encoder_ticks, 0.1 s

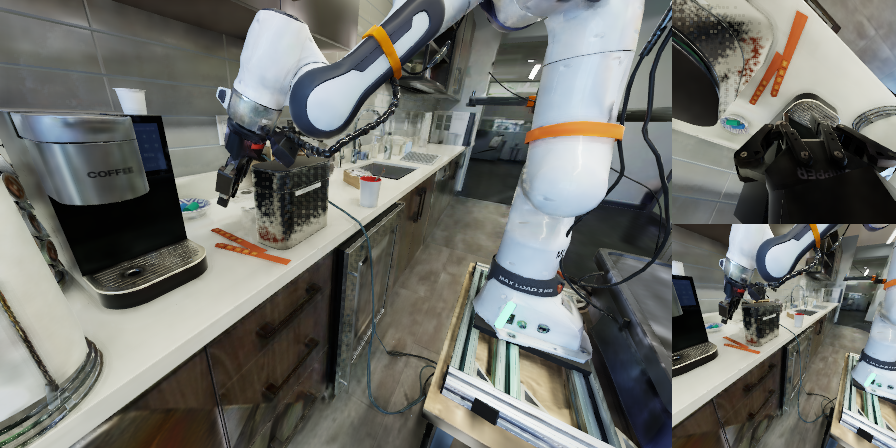R joints 1 6 30 -123 -22 153 11, 572 323 174, 42 12 -90, -54 83 -14, 42. Camera 90 635 354, 49 -77 -40, -83 -55 5
2056,2113,2386,646,1797,3792,2174,42

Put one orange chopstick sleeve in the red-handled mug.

2058,2032,2379,498,1681,3926,2387,42
